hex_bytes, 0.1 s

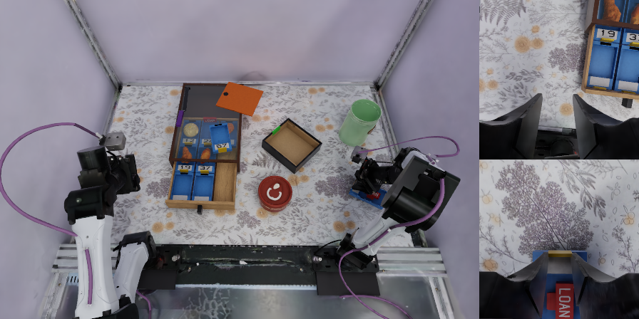R 387 925 425, -57 74 34, 53 2 85, 29. L -332 746 363, -5 71 71, 100 -1 8, 38. Camera 966, -2 87 49, 100 2 0

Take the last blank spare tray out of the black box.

7EA7FE81B800800800FFF8008008008008008008F8
